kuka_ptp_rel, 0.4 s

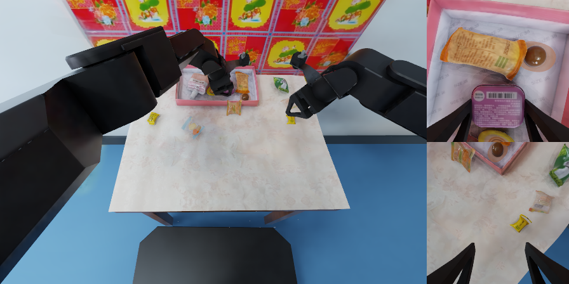R joints -49 49 64 -102 -64 -8 69, 561 -209 121, 27 21 -94, 63 -78 0, 61. L joints 66 4 -74 18 31 -47 -27, 725 -26 29, 23 -39 -89, -96 -22 -15, 60. Torso joints 156. Base. Camera 221 23 518, 49 -1 -87, 1 -100 2

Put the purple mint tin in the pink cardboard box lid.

R: PTP_REL {A1 0.00, A2 0.02, A3 0.18, A4 -0.14, A5 0.00, A6 0.00, A7 0.00}
R: GRIP(61.2)
L: PTP_REL {A1 0.68, A2 3.29, A3 -2.01, A4 -6.24, A5 -2.31, A6 -0.77, A7 3.94}
L: GRIP(75.2)
